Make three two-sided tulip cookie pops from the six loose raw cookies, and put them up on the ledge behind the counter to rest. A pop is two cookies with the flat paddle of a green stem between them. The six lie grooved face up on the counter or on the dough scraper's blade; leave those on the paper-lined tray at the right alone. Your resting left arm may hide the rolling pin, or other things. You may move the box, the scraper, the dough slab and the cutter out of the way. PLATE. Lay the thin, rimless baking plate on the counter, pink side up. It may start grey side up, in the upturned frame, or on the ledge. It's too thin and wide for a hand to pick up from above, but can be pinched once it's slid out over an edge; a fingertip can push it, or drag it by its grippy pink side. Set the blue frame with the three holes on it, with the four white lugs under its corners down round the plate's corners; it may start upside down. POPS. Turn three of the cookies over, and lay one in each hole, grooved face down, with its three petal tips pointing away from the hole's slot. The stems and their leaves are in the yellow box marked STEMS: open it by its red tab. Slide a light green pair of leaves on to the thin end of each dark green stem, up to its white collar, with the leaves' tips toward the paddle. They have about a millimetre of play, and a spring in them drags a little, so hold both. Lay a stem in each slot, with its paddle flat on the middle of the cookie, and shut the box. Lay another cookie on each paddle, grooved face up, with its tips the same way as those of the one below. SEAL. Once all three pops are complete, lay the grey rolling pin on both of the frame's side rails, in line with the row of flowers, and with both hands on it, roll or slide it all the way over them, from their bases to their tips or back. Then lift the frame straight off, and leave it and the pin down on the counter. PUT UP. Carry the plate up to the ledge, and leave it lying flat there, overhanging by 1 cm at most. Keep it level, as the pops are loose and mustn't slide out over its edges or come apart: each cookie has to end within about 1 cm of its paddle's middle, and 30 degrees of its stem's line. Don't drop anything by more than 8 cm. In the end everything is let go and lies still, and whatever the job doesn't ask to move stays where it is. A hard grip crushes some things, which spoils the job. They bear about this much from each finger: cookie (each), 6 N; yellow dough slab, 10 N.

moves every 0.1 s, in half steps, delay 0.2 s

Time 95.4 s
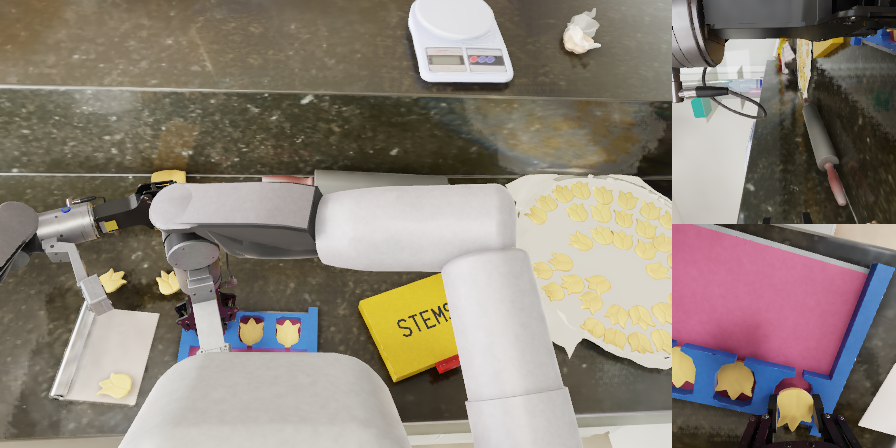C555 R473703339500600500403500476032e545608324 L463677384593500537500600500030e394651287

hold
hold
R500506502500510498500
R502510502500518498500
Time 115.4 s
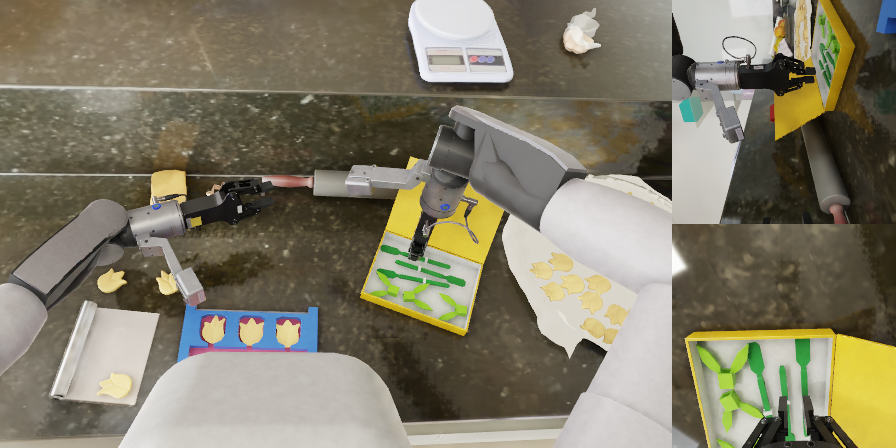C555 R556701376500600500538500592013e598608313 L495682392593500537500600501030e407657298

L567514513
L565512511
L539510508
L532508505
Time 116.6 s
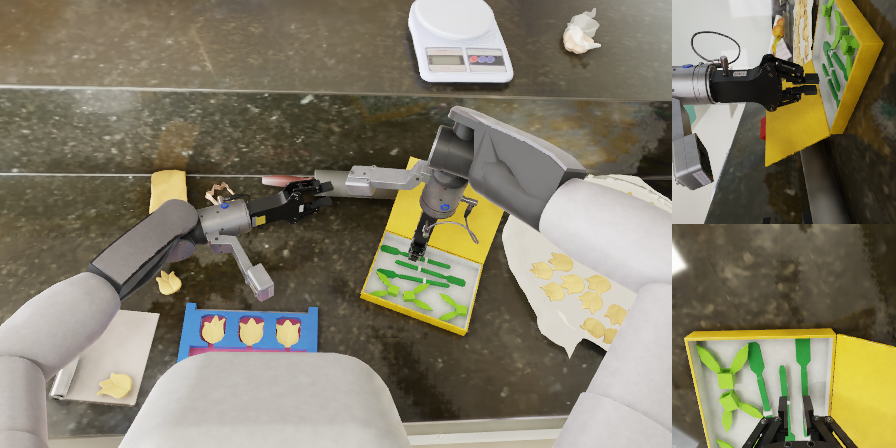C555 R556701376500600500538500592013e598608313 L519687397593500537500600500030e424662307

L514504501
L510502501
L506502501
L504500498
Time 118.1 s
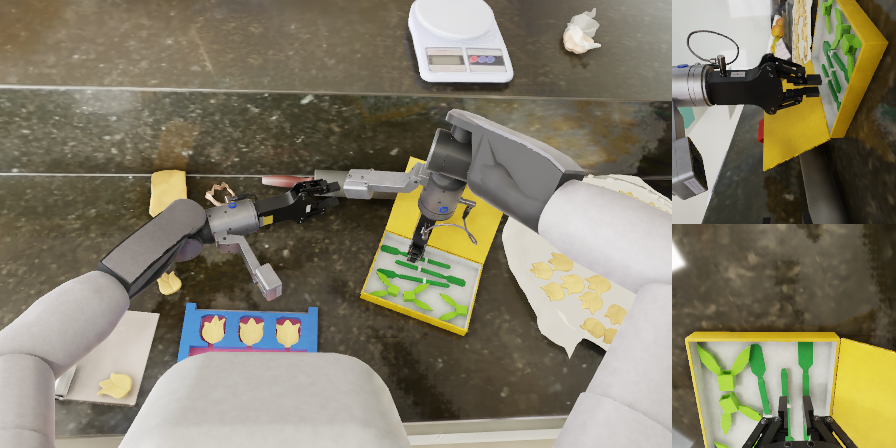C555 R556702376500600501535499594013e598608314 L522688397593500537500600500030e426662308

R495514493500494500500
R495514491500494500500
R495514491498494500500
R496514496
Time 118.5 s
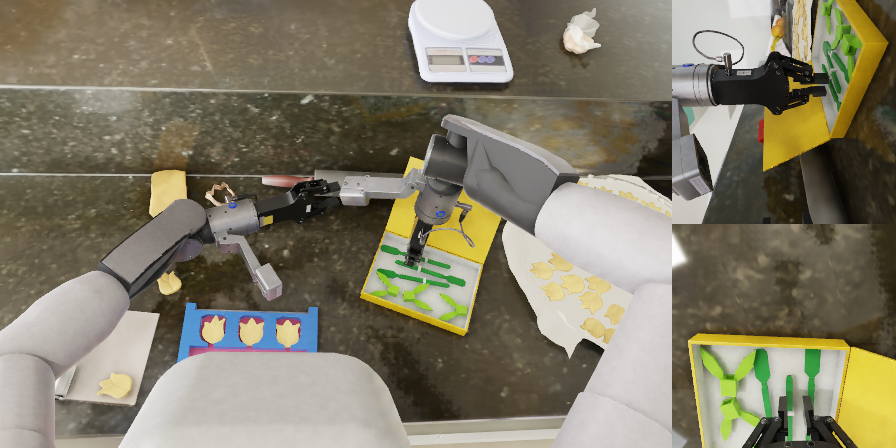C555 R555704375500600500531500595013e598609314 L522688397593500536500600500030e426662308

R498516498
R500514498
R500514498
R498512498
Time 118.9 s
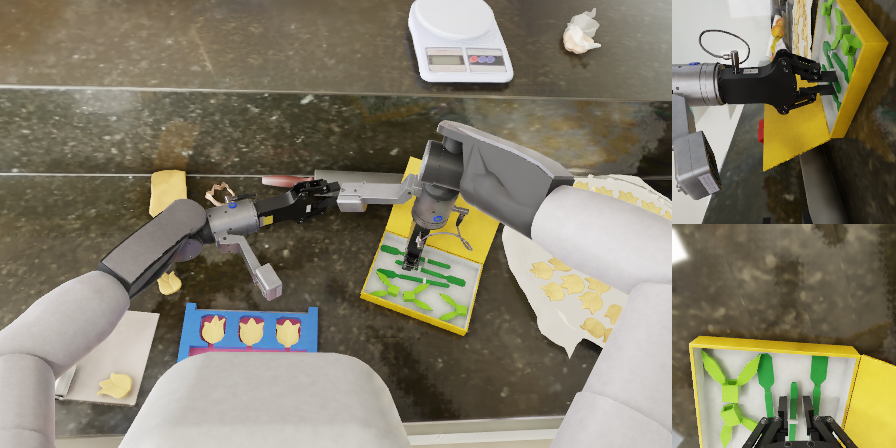C555 R554707374500600500529500596013e597609315 L522688397593500536500600500030e426662308

R498512498
R498510500
R498508500
R498510498
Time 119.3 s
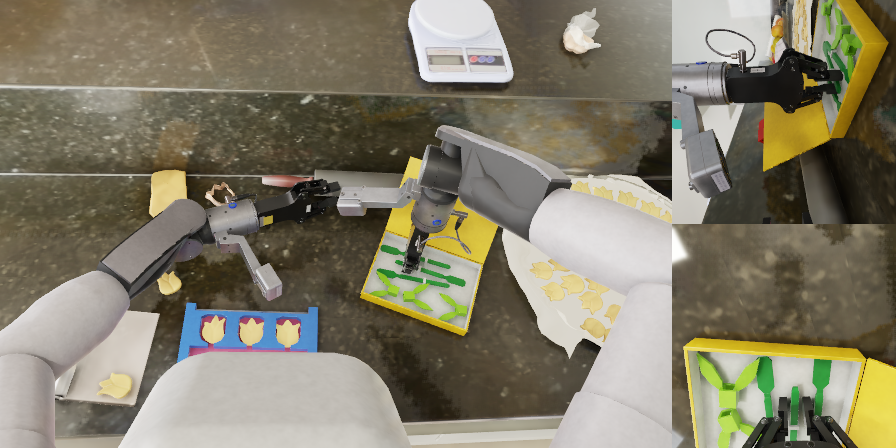C555 R554709374500600500529500596013e597610315 L522688397593500536500600500030e426662308

R500500500
R500500500
hold
hold
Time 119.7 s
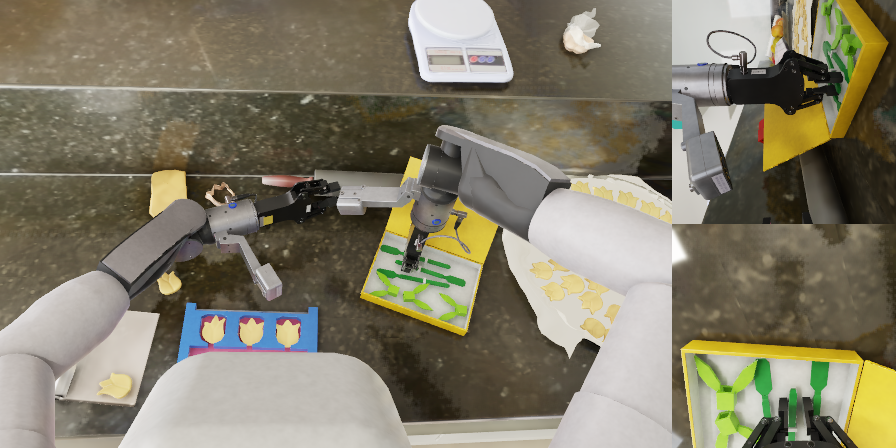C555 R554709375500600500529500596013e597611315 L522688397593500536500600500030e426662308

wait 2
R500500496 L500500500506500503500
R499498494502500500500 L502500498512502505500
R498498496502500500486 L500500500508500503500
R498500498500500500486
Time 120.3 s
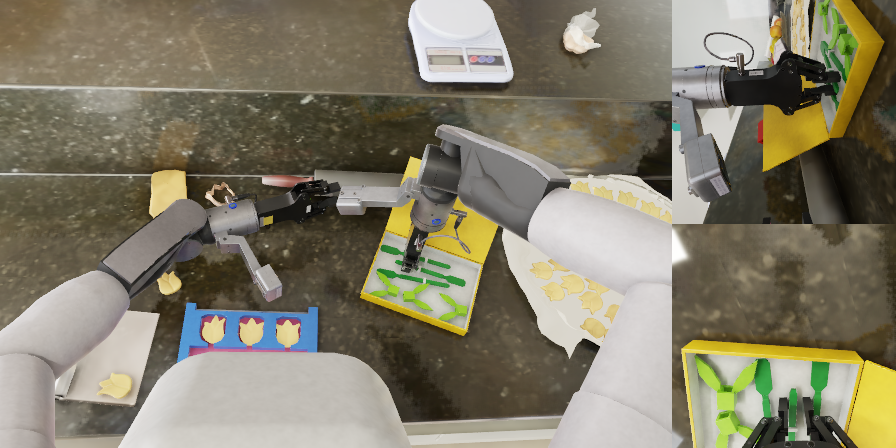C555 R554709374500600500529500596013e597611315 L522688397593500536499600503030e426662308

R498498500500500500494
R498498500500500500494
R500498500500500500494
R500474500
R500448500
R498444504502492500494
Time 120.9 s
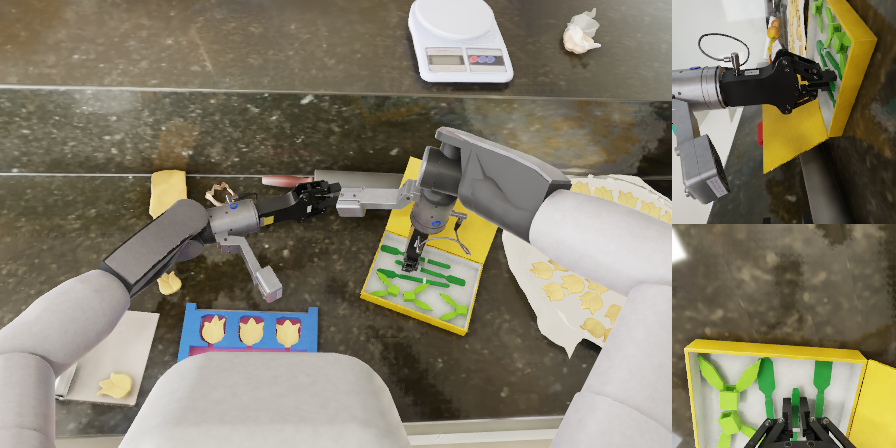C555 R554708374500600500529500596006e598610314 L522688397593500536498600505030e426662308

R494454503502486500494
R488474501502474500494
R484486500502464498494
R482492496500462498494
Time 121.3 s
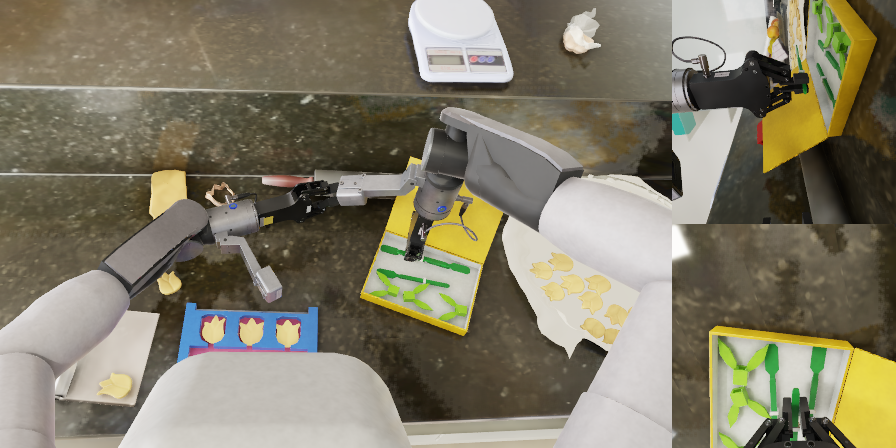C555 R553699374500600501521500598006e597605313 L522688397593500536498600505030e426662308

R482492498500462498494
R482494498500462498494e494500503
R482494498500462498494e493502505
R476494497500462500494
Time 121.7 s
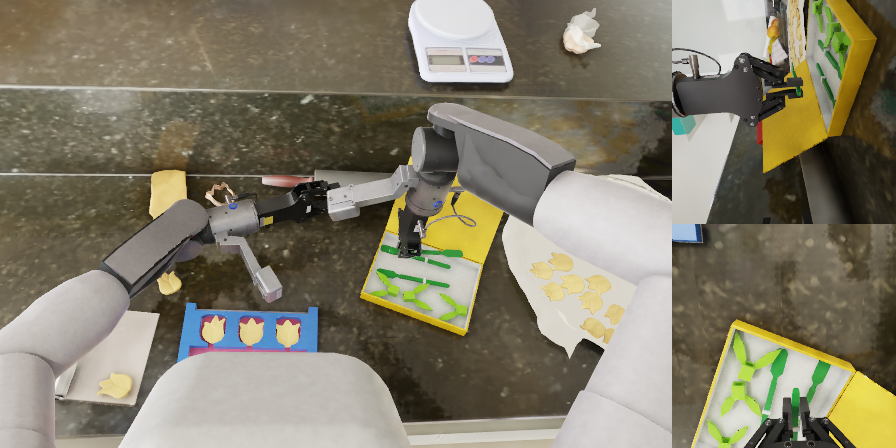C555 R549697374501600501494499600006e595603313 L522688397593500536498600505030e426662308

R478494498500460500494
R480494498500460500494
R480492500500462500494
R480492500500462498494
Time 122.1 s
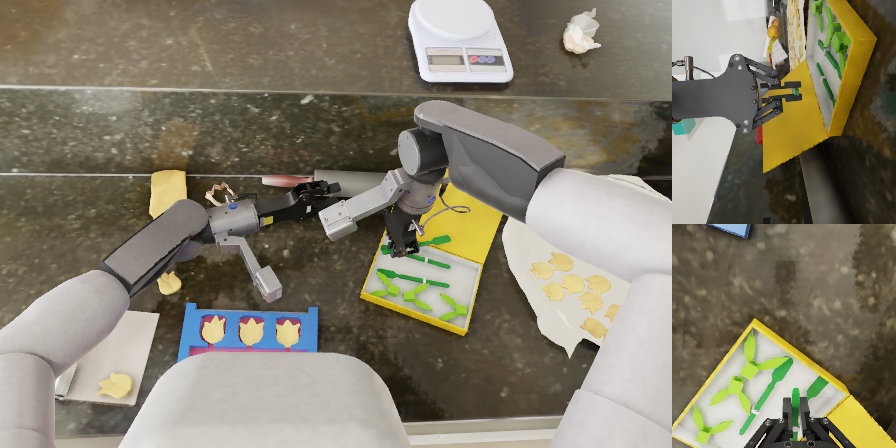C555 R545696373501600501466499594006e593602314 L522688397593500536498600505030e426662308

R480492502502462498494
R480492500502462500494
R480492500500462500494
R480492500500462500494
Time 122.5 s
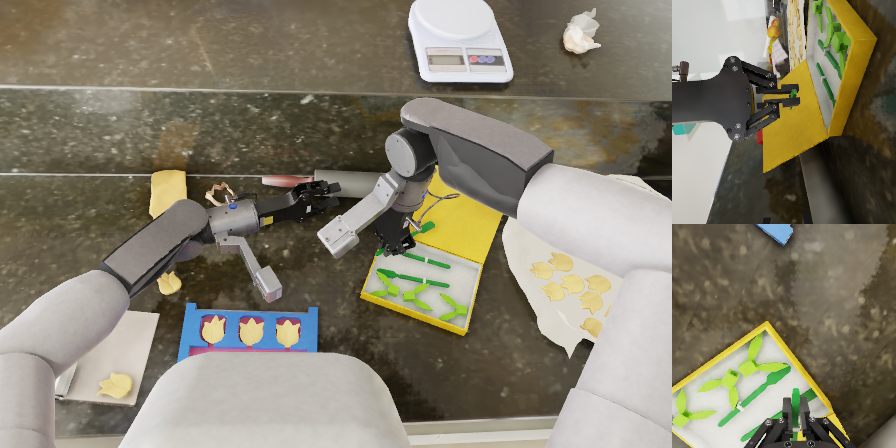C555 R542695373501600502442499581006e591602315 L522688397593500536498600505030e426662308

R480492500502462500494
R480494498500462498494e482486502
R478492498500460498494e477484504
R482492502502460498494
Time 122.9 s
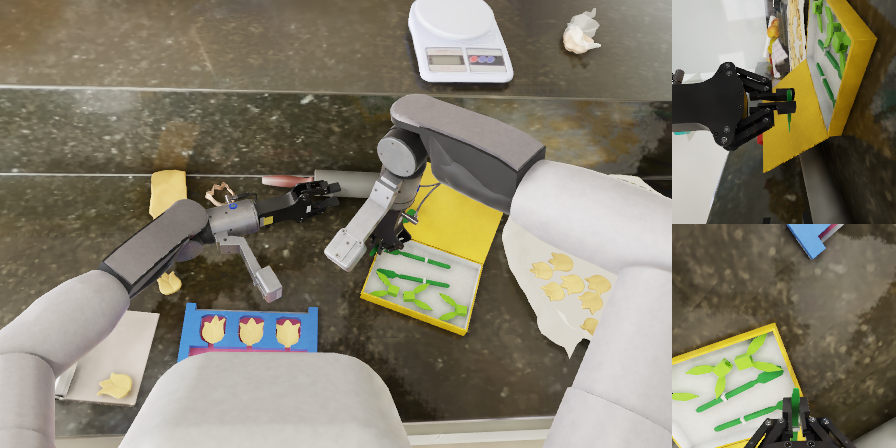C555 R538693373500600502422499562006e589601316 L522688397593500536498600505030e426662308

R484492502502462500494
R482492500500462500494
R478492500500462500494
R478494500500462500494
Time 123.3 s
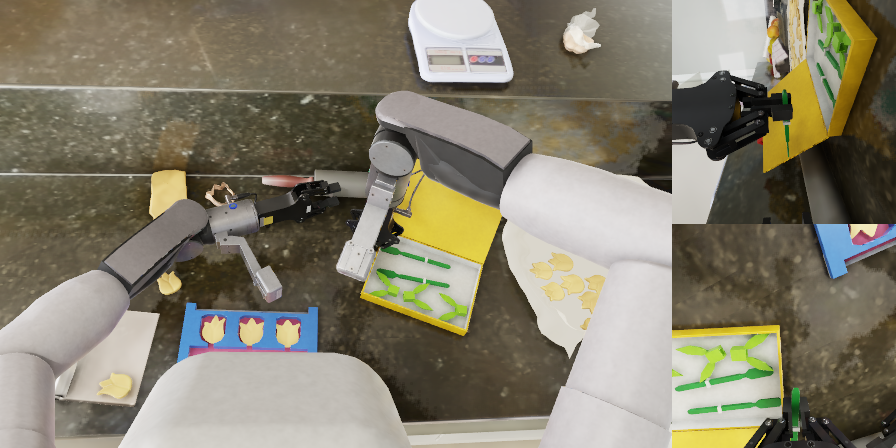C555 R534692372500600503407499537006e586599316 L522688397593500536498600505030e426662308

R478496500500462500494
R478496500502464500494e479490504
R476496499502466500494e477490504
R476494501500476496494
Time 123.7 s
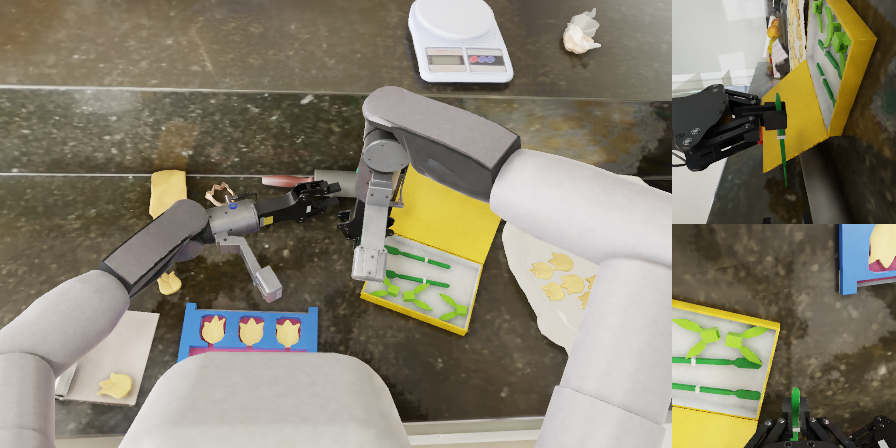C555 R530690372499600503401499510006e584599317 L522688397593500536498600505030e426662308

R470496503500488498494
R472498501500492500494
R480502500
R482502502
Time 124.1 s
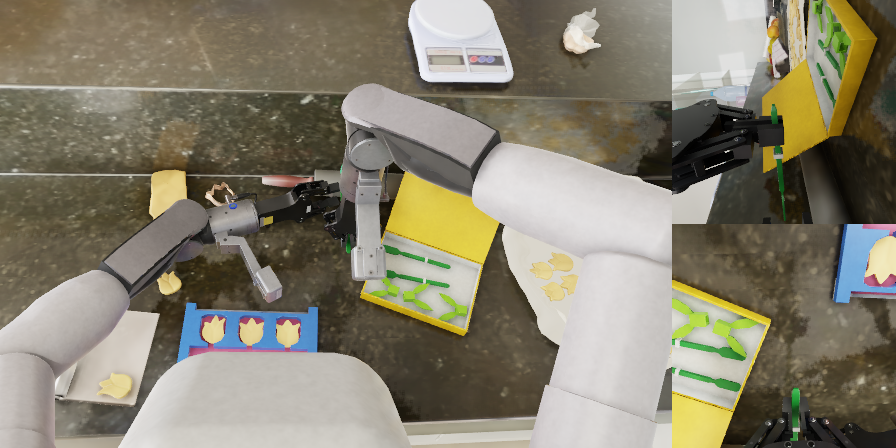C555 R525689373500600504400500496006e579598319 L522688397593500536498600505030e426662308

R482502502
R484500502
R486500500
R486500500
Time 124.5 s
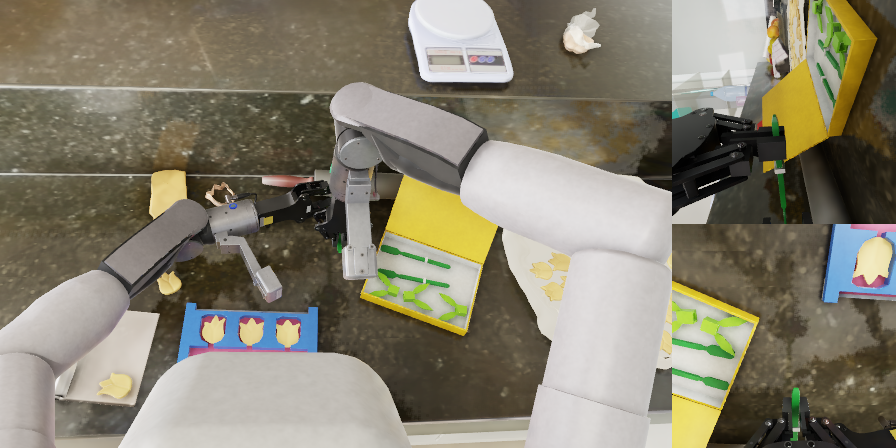C555 R521690373499600504400500494006e576598319 L522688397593500536498600505030e426662308

R488502501
R494502501
Re492492499
Re492492497
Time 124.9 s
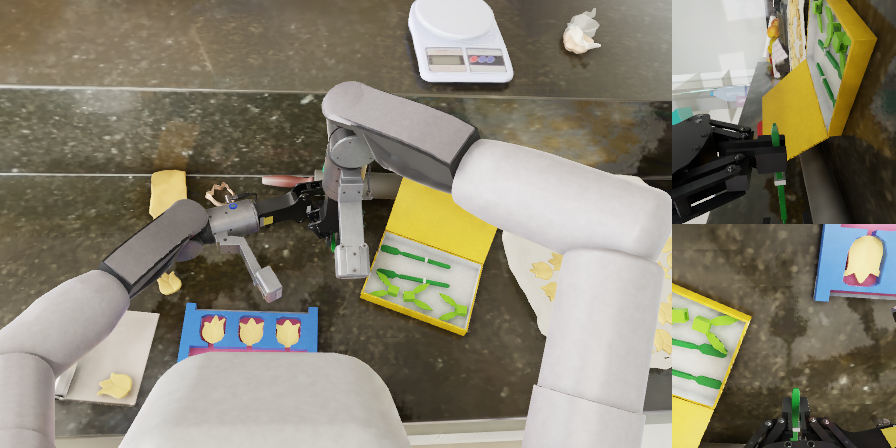C555 R519690373499600504400500494006e574598320 L522688397593500536498600505030e426662308

hold
hold
hold
hold
